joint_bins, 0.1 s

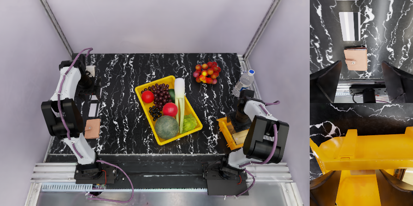R joints -17 86 46 -44 13 58, 225 -383 33, 5 -24 -97, -97 -25 1, 59. L joints 7 104 91 -67 2 7, 341 350 140, 18 -1 -98, 1 -100 1, 71. Camera -172 14 963, 50 1 -86, 0 -100 -1

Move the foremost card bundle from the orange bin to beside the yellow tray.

128 129 128 128 128 128 173 128 128 128 128 128 128 207
